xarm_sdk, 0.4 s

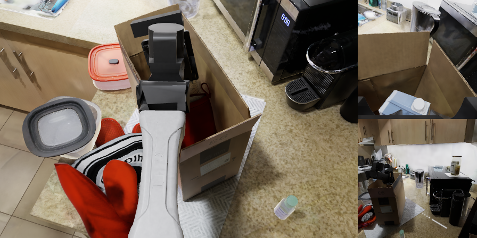R 583 133 256, 87 20 -45, 32 -92 22, 45. Camera 120 1 798, 52 14 -84, 27 -96 0
arm.set_servo_cartesian([583.3, 133.5, 256.3, 153.8, -59.8, 42.4])
arm.set_gripper_position(514)

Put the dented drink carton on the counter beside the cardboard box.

arm.set_servo_cartesian([599.8, 132.8, 254.6, 153.9, -58.9, 42.7])
arm.set_gripper_position(521)
